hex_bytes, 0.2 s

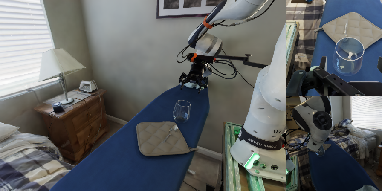R 241 299 674, -44 55 -71, -87 -4 50, 87. Camera 435, -1 43 90, 100 2 0

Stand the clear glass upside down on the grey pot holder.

7BD7FE7EB8048777ED000
